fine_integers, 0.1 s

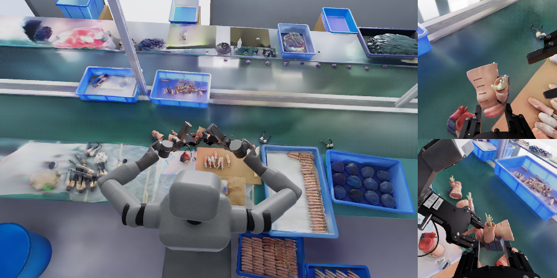R 511 -17 163, 55 67 -50, 82 -56 15, 39. L 534 38 87, 57 -64 -51, -71 -70 9, 38. Camera -167 -36 1328, 49 0 -87, 5 -100 2
51125,-1717,16323,-21173,-12367,-13294,3882,53385,3788,8731,22353,-8711,12100,3750

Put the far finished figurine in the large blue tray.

51403,-1522,16165,-21171,-12393,-13339,3916,53370,3185,8639,22193,-8848,12141,0
